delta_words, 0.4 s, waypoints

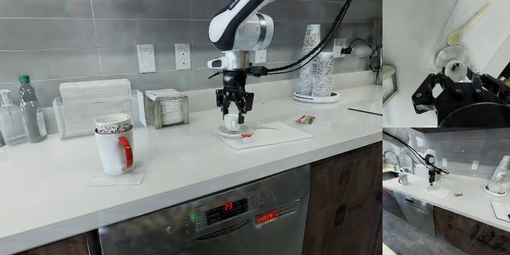R 132 230 787, -2 100 -3, 64 -1 -77, 64. Camera 286, -1 30 95, 100 4 0

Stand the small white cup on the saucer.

R down 11 away 5 tipaway 2 cw 1 tipright 1 close 40
